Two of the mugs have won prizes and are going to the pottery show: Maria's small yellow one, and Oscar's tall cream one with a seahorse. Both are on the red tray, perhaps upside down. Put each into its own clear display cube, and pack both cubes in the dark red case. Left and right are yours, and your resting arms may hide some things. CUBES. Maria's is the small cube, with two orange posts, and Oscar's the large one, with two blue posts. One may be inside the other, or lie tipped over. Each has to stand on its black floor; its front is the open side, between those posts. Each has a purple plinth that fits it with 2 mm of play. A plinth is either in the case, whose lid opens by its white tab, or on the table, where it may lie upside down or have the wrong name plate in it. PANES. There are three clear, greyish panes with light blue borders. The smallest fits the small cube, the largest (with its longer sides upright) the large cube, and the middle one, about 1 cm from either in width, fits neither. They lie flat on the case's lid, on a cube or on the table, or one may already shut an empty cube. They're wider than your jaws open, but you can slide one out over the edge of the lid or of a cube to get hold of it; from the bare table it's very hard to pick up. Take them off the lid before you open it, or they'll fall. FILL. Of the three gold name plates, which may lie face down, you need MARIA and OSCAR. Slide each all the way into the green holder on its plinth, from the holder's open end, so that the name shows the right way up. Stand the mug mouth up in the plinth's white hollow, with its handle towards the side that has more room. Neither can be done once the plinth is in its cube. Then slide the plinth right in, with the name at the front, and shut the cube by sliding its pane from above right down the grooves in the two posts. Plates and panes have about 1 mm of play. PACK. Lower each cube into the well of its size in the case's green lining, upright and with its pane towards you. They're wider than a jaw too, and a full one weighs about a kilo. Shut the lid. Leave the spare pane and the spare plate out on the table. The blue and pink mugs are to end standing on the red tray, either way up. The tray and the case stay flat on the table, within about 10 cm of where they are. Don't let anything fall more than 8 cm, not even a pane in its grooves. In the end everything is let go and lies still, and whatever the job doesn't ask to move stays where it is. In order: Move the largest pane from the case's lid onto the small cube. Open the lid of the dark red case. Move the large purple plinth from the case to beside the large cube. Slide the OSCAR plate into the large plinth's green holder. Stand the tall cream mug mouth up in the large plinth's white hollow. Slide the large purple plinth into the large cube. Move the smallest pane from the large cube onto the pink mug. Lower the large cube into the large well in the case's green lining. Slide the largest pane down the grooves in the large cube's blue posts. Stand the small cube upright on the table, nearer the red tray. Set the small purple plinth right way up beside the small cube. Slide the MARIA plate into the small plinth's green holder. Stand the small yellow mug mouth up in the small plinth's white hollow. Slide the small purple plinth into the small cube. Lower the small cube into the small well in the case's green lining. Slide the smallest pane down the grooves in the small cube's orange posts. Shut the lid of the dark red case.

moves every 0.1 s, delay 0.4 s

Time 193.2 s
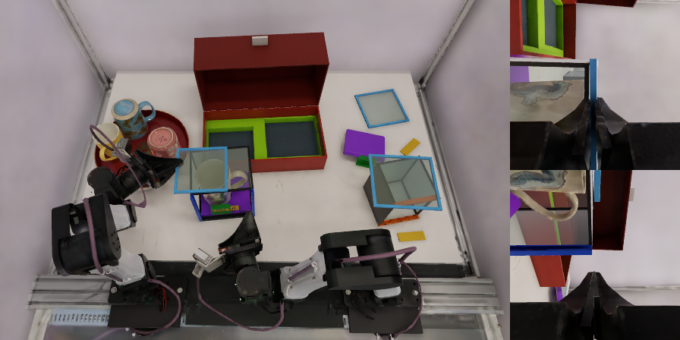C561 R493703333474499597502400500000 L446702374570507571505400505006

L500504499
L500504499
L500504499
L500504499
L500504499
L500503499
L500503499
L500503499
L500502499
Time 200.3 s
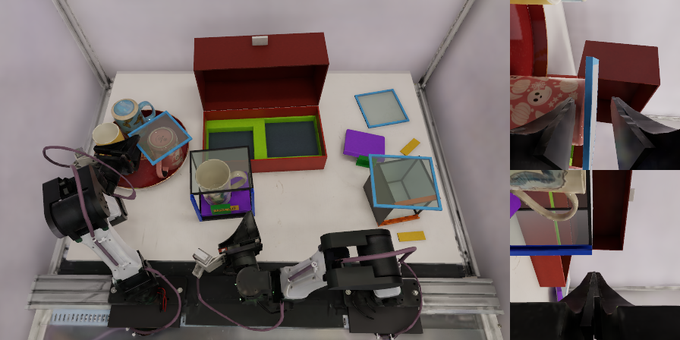C561 R493703333474499597502400500000 L410712396513509599499400509038

R484502532500501499500 L498498462
R491505521 L501506461497503499500
R495507511500498497500 L503512459493504496500
R496506504500498497500 L504511458491505499500
R497505503500498497500 L506509459490507501500
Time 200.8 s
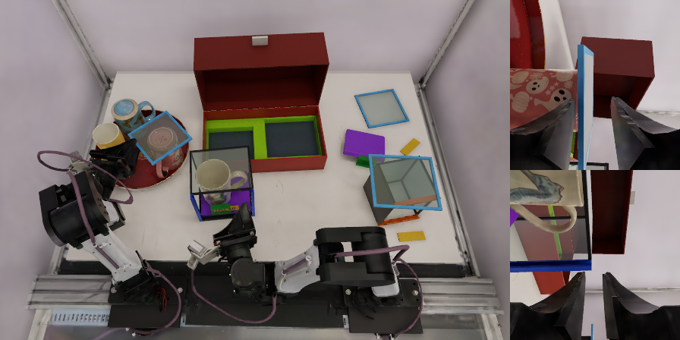C561 R489703340475499597504400500019 L408709389513506599502400506038

R499505503 L509502467490509508500
R500505503 L510498475490512513500
R501505503 L513498479489513516500
R501505503 L511497482489513518500
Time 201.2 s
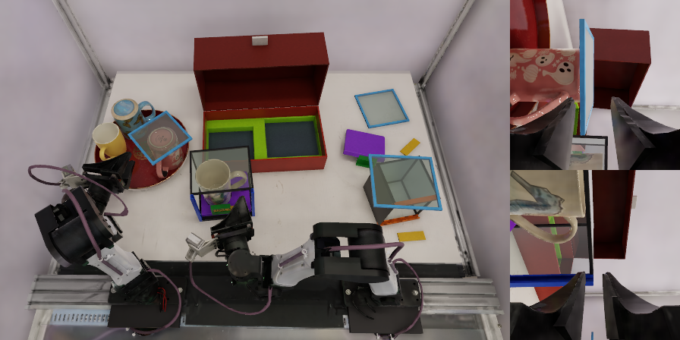C561 R488703342474499597503400500019 L407708379513508599504400507038

R501505502 L511498481488513519500
R501504502 L512499478488513519500
R501503501 L513498477487513521500
L514497475488514522500
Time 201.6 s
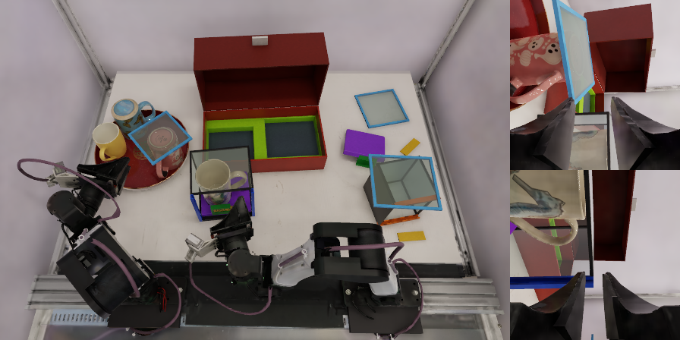C561 R487703342473499596503400500019 L409700372520511597525403505038

L515496473487514526500
L516495472487515529500
L516492469486516533500
L514489467486516536500
